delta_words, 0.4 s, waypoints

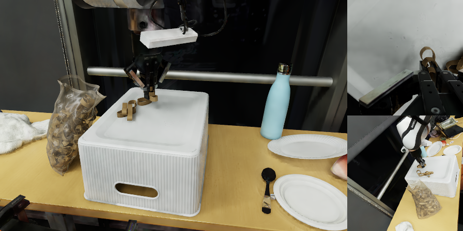R -65 242 614, 0 100 1, -77 0 -63, 11. Camera 443, 0 45 89, 100 -1 0

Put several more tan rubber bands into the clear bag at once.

R left 34 up 54 near 3 tipnear 1 cw 21 close 11
